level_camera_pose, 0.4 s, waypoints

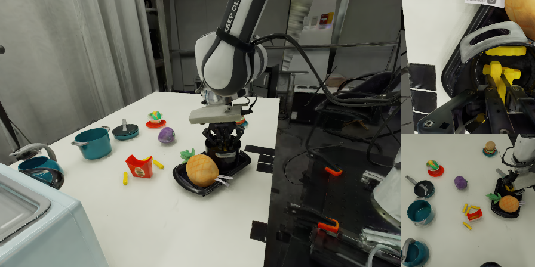R 64 351 532, 14 99 -5, -94 14 30, 11. Camera 407, -3 47 88, 100 6 0
R516588383514599495406514530011

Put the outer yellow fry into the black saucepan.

R516589383511599496405512530026
